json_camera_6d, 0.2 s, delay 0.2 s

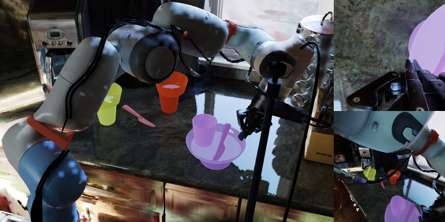R 239 80 1280, -41 79 46, -88 -23 -41, 3. Camera 889, 0 -81 -59
{"arm": {"position": [0.239, 0.080, 1.280], "rotation": [0.217, 0.572, -0.791, -0.884, -0.229, -0.407], "gripper": 0.003}}

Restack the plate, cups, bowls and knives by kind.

{"arm": {"position": [0.182, 0.046, 1.286], "rotation": [0.296, 0.565, -0.770, -0.865, -0.182, -0.467], "gripper": 0.000}}
